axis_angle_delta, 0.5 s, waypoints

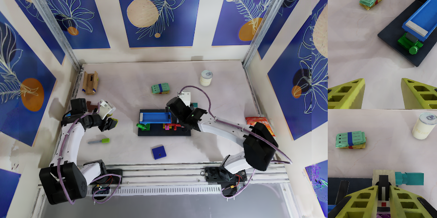R 320 -107 154, 79 -4 -61, -3 -100 3, 12. L 260 248 143, 47 -55 -69, -75 -66 1, 44. Camera -169 -15 949, 51 1 -86, -2 -100 -2

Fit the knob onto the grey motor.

right position: 0.0 -0.4 -1.1; rotation: 0.21 -0.75 -0.63 0.6; gripper: 0.0
left position: 0.0 0.0 0.0; rotation: -0.38 0.91 -0.16 0.1; gripper: 4.5
